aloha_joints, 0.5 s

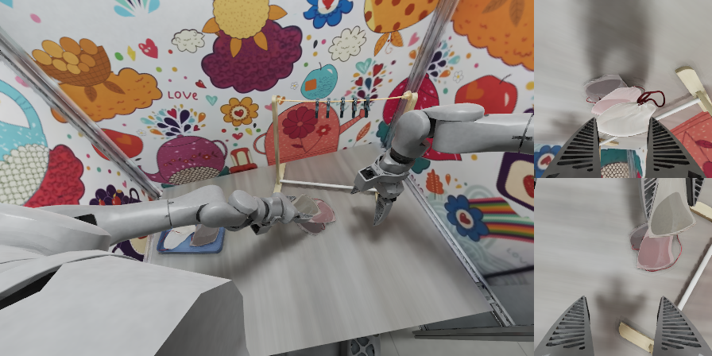R joints 17 -45 -99 -97 0 -20 62, 445 -110 137, -9 15 -99, 85 52 0, 118. L joints 39 65 59 -122 128 -30 -17, 427 100 104, 50 -39 -77, 67 74 6, 85. Base. Head 15 55. Camera 52 41 818, 55 24 -80, 22 -97 -14
[0.679, 1.132, 1.023, -2.129, 2.236, -0.523, -0.298, 0.71, 0.305, -0.780, -1.732, -1.697, -0.004, -0.349, 1.081, 0.98, 0.000, 0.000, 0.000, 0.258, 0.952]

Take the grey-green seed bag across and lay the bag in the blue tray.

[1.106, 1.127, 0.621, -2.035, 1.845, -0.149, -0.602, 0.66, 0.305, -0.780, -1.732, -1.697, -0.004, -0.349, 1.081, 1.00, 0.000, 0.000, 0.000, 0.258, 0.952]
